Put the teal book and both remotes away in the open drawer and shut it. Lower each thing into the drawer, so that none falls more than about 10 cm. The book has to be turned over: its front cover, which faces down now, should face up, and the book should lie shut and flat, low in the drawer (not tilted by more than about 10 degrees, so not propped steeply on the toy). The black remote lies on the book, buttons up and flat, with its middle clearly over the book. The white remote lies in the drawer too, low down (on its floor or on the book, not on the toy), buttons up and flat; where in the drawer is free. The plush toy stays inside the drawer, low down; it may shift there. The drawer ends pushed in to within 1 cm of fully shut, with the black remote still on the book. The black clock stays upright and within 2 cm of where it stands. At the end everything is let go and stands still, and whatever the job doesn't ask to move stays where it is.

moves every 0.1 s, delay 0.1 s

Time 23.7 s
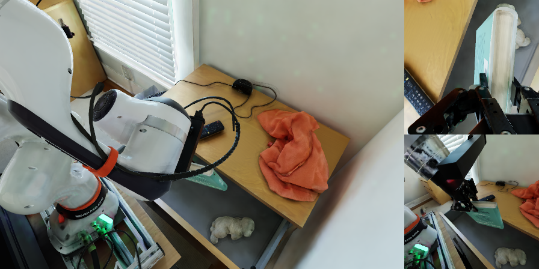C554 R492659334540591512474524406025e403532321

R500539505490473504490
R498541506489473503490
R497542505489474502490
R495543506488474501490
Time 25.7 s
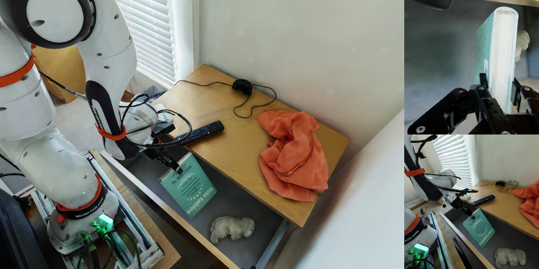C554 R477702358561576476553439441025e435541350

R479543504477498492490
R489546497481500494490
R493542491484503496490
R496536489487504497490
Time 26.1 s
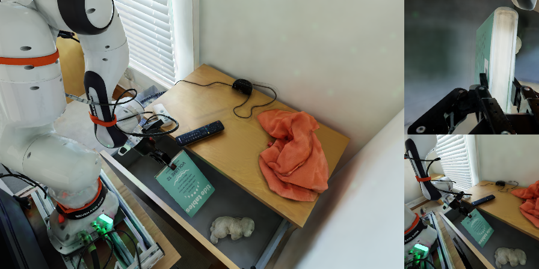C554 R473712364569565468549426454025e434552369

R496528488490504498490
R495521489492504498490
R493515488492503498490
R492511487493503498490
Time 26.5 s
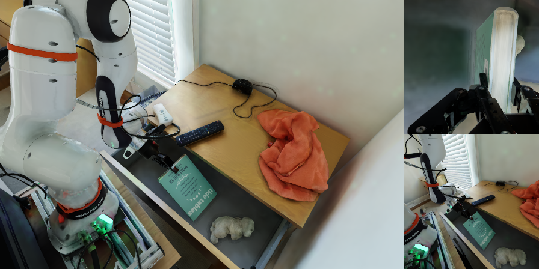C554 R475720365570561463546422457025e436561379

R491509486493503499490
R491509486493503499490
R491508485493503499490
R491506485493503499490
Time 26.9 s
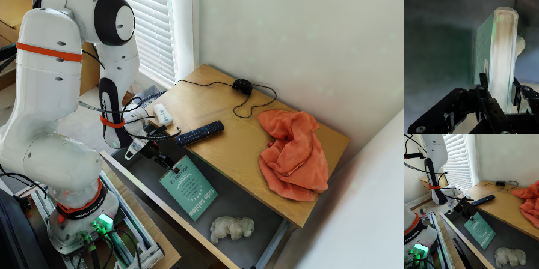C554 R476723366571559462544420458025e436566382

R490505484494503500490
R489503483495503501490
R489502482495503502490
R488501481495504502490
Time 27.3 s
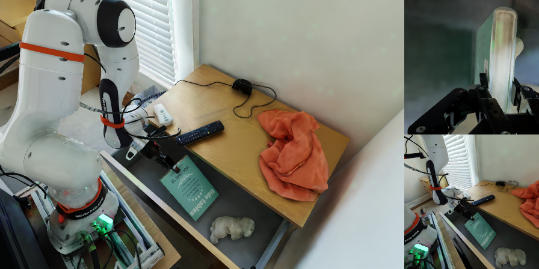C554 R476723366572557462542419459025e436568384

R488501481495504502490
R489501483495503502490
R492499487496501502490
R496498492497500502490
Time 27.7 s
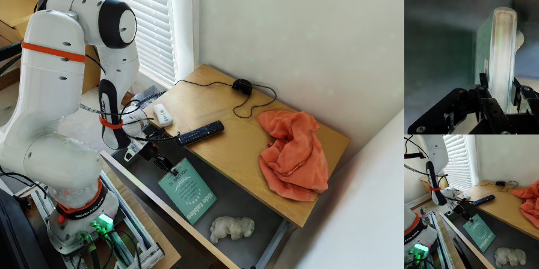C554 R473725363571557458542418460025e436569384

R500496496
R502496499
R503496501
R502496502
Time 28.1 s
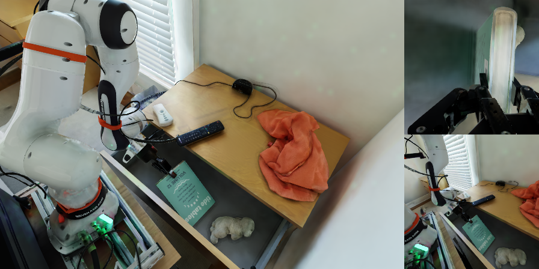C554 R473725361570557457543418462025e436569384

R502496503
R501496503
R501497503
R500498501
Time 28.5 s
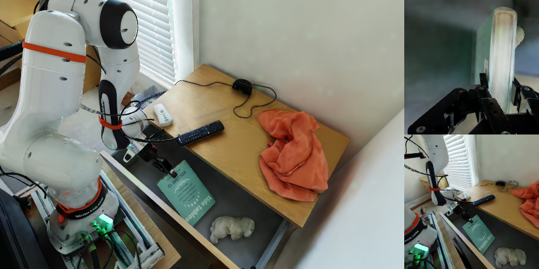C554 R473724362570557457543418462025e437568384

hold
hold
hold
hold
